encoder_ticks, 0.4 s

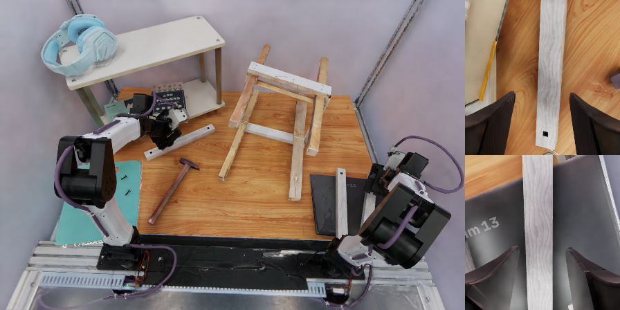R joints -40 80 41 -18 -8 -15, 245 -495 52, 51 -26 -82, -39 -92 5, 53. L joints -2 99 65 -21 21 52, 421 257 84, 53 -38 -76, -79 -55 -28, 54. Camera -173 15 846, 57 -1 -82, 3 -100 3
1594,2953,2516,1846,1960,1874,53,2030,3169,2793,1806,2289,2643,54

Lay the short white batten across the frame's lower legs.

1599,2999,2529,1851,1961,1879,53,2030,3169,2792,1806,2289,2643,53
